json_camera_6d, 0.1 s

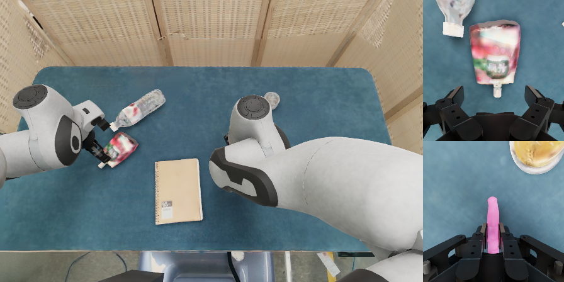R 89 52 831, 0 38 93, 66 69 -28, 15. L -368 30 812, 1 37 93, 73 63 -26, 85. Camera 851, 0 -38 -93
{"right": {"position": [0.089, 0.052, 0.831], "rotation": [0.747, -0.616, 0.251, 0.665, 0.691, -0.285], "gripper": 0.015}, "left": {"position": [-0.368, 0.030, 0.812], "rotation": [0.680, -0.683, 0.268, 0.733, 0.629, -0.258], "gripper": 0.085}}

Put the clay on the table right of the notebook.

{"right": {"position": [0.070, 0.078, 0.820], "rotation": [0.627, -0.723, 0.289, 0.779, 0.582, -0.235], "gripper": 0.000}, "left": {"position": [-0.368, 0.030, 0.812], "rotation": [0.679, -0.683, 0.269, 0.734, 0.628, -0.258], "gripper": 0.085}}
